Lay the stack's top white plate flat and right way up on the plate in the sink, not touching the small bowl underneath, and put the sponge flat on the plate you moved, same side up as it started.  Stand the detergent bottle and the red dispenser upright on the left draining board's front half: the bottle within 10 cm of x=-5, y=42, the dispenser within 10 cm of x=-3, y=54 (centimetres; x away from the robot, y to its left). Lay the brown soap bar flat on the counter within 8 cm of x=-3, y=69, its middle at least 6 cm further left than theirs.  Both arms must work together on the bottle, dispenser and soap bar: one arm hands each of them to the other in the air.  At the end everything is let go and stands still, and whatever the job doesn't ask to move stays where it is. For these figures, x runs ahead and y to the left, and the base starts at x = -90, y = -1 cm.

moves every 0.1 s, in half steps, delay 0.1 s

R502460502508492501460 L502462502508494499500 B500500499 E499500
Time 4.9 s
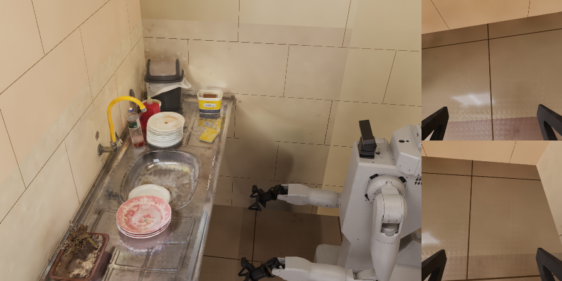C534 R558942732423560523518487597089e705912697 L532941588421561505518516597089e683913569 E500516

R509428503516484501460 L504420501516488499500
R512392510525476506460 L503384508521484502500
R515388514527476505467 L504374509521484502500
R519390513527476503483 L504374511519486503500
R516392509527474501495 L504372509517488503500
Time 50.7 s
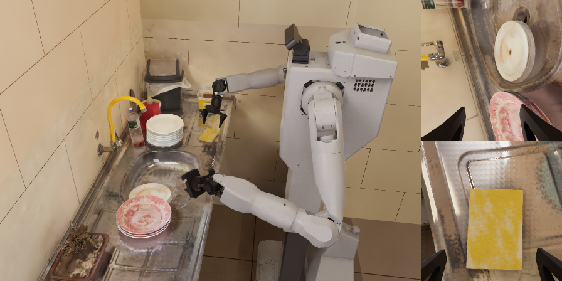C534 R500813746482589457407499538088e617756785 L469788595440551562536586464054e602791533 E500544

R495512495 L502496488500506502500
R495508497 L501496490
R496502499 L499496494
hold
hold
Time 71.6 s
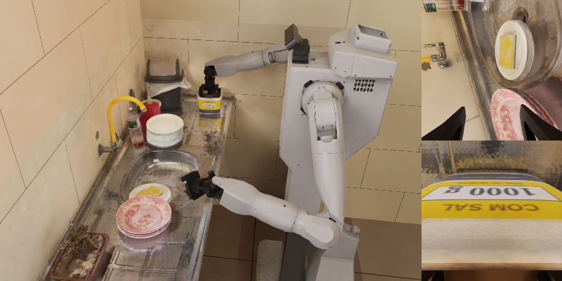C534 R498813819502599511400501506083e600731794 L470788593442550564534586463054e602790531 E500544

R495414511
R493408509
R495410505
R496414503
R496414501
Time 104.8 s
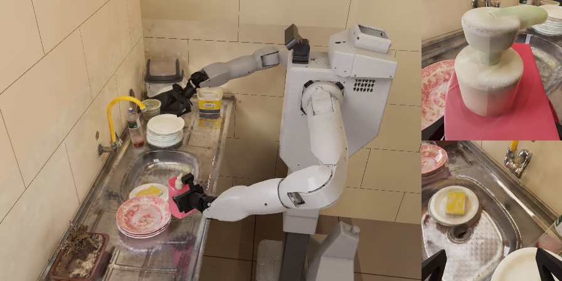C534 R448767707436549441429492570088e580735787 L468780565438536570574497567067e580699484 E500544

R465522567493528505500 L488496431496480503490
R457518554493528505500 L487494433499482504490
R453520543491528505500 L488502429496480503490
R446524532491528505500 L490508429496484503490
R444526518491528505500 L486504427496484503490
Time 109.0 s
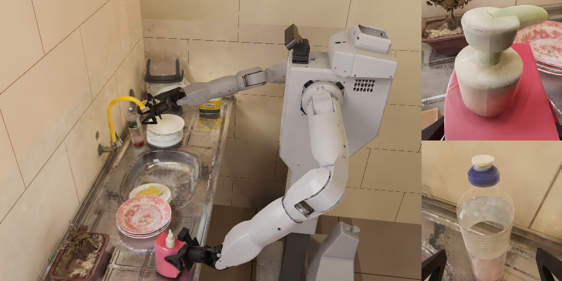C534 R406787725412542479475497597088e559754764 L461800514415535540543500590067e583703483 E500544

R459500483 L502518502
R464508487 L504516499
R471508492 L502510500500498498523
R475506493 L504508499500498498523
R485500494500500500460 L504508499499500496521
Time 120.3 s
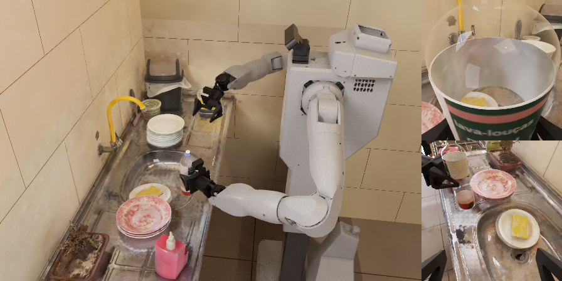C534 R488751664453545424414495551088e585742786 L472776599436509576576497565060e583733489 E500544

R503496495 L511518432497474496490
R501496496 L507510432498474498490
L503506433498472498490
L504508437498474498490
L504516437498476498490
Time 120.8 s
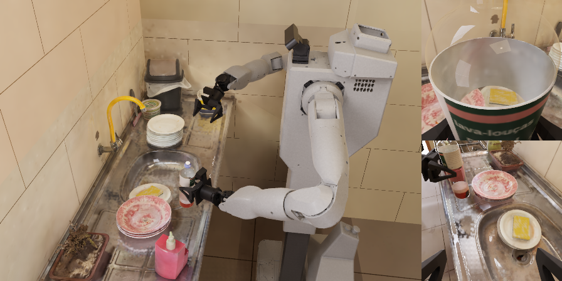C534 R488750664453545424414495550088e585742786 L472777581418510557557497582060e585720484 E500544

L500520437498478498490
L496524440498480498490
L494530440498482498490
L488536439500484498490
L486538443500486500490
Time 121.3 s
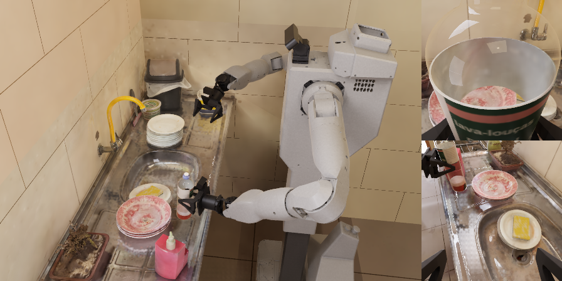C534 R488750664453545424414495550088e585742786 L470782565409510539539497592060e586715484 E500544

L493524465498492500490
L497526476500494498490
L497526480500496500490
L495528478500494500490
L498526482
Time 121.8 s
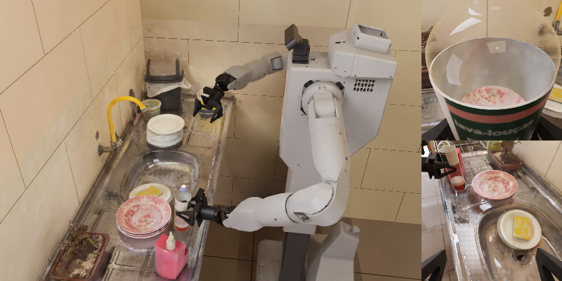C534 R488750664453545424414495550088e585742786 L468788557406510533533496594060e586718484 E500544

L501522490
L503520495
L502520498498500500490
L502518502
L502520500
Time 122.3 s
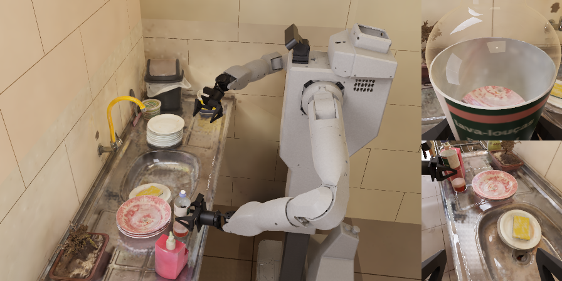C534 R488750664453545424414495550088e585742786 L467793555406510531531497595060e587722485 E500544

L504520499
L504514499
L504508501
L502504502
hold
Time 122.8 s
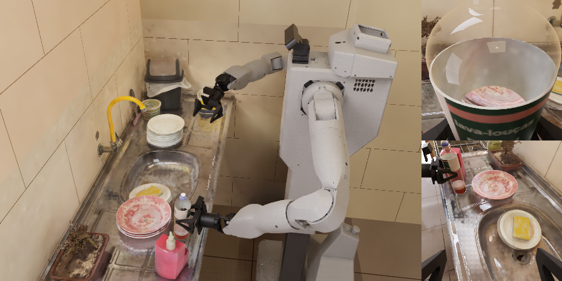C534 R488750664453545424414495550088e585742786 L467796555405511531531496595060e588725485 E500544

hold
hold
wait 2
L502504500
L502508500
L500512500
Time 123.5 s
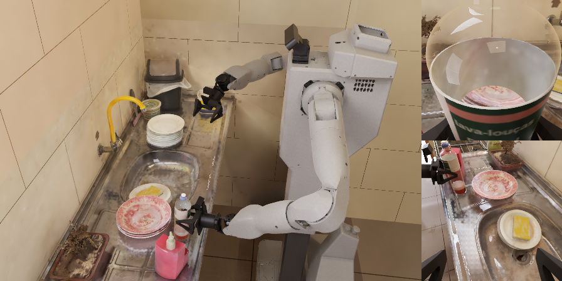C534 R488750664453545424414495550088e585742786 L467796555406511531531497595060e588726485 E500544

L500514500
L500512500
L500510500
L498504500500498500531
L498500500500498500531
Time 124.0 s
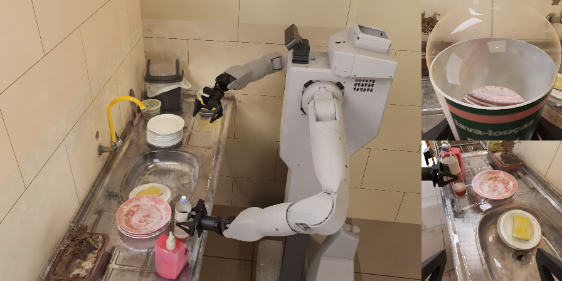C534 R488750664453545424414495550088e585742786 L468799555406510532531497595060e589729486 E500544

L500500500500498498527
L500498498500500498508
hold
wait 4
L517496494
L537494489
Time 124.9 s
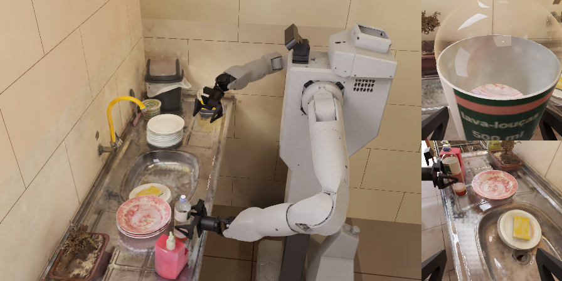C534 R488750664453545424414495550088e585742786 L467799555406511531531497595088e589728486 E500544

L552492483
L562502481
L562498483
L561494488
L562490496
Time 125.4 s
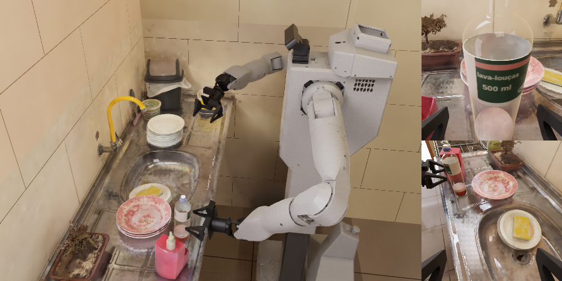C534 R488750664453545424414495550088e585742786 L479797551405510530530497595088e588716483 E500544

L559490504
L539492507
L531492508
L531490508
L534492512
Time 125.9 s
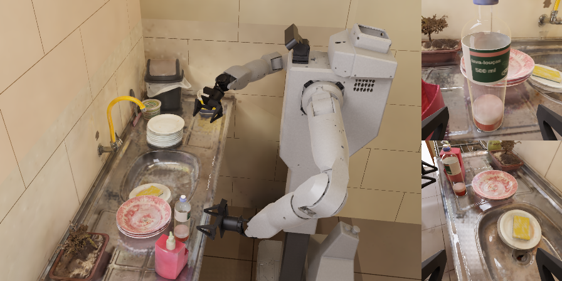C534 R488750664453545424414495550088e585742786 L490795552405510530530497595088e586706482 E500544

L527494508
L521494507
L519494505
L517496504
L517496506
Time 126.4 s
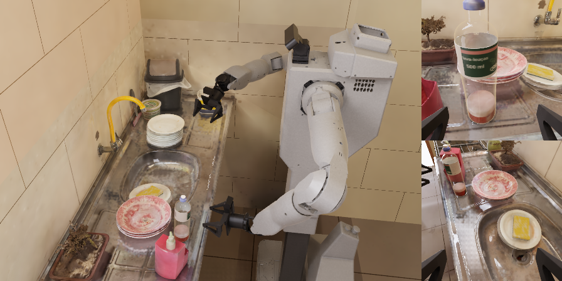C534 R488750664453545424414495550088e585742786 L495794553405511531531497595088e586703482 E500544

L517496506
L517496506
L510498503
L504498501
hold
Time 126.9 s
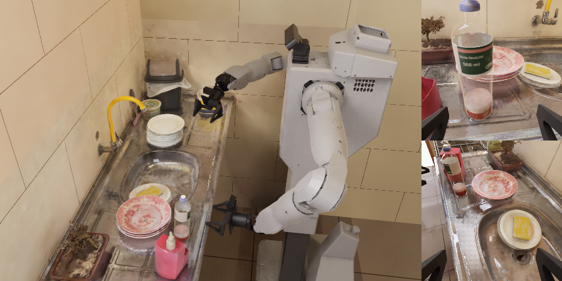C534 R488750664453545424414495550088e585742786 L497793554405511531531497595088e585701482 E500544

hold
hold
hold
hold
hold
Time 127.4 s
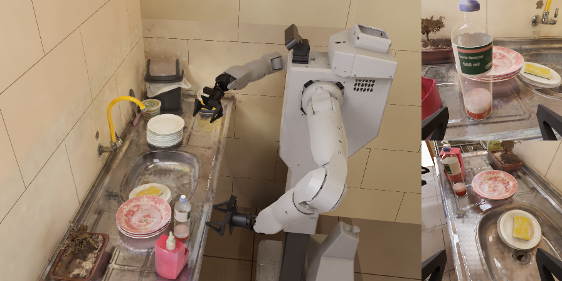C534 R488750664453545424414495550088e585742786 L498793554405511531531497595088e585701482 E500544

hold
hold
hold
hold
hold
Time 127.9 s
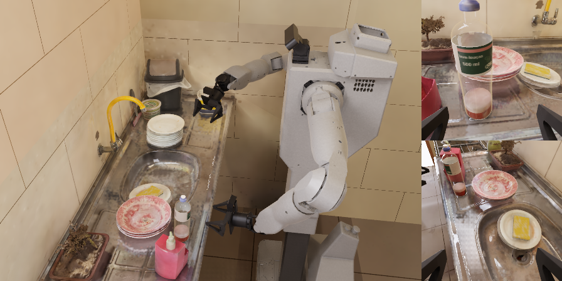C534 R488750664453545424414495550088e585742786 L498793554405511531531497595088e585701482 E500544

hold
hold
hold
hold
hold
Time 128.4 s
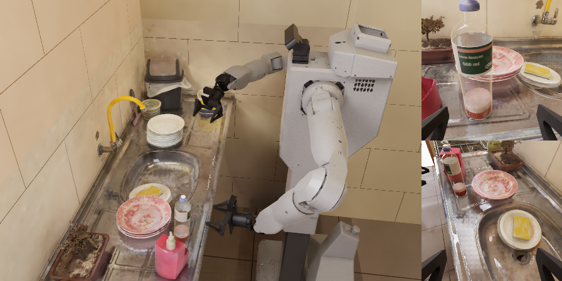C534 R488750664453545424414495550088e585742786 L498793554405511531531497595088e585701482 E500544

done
